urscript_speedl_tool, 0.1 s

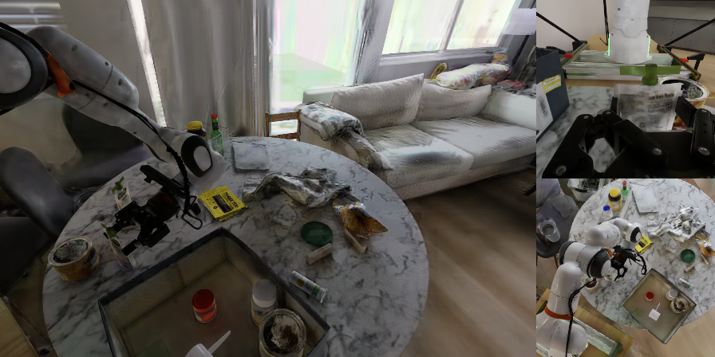R -349 476 412, -59 17 -79, -81 -5 59, 75. Camera 556, 1 57 82, 100 -1 0

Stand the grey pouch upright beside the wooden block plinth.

speedl(in_tool([0.000, 0.000, 0.000, 0.00, 0.00, 0.00]), a=5)
rq_move(153)
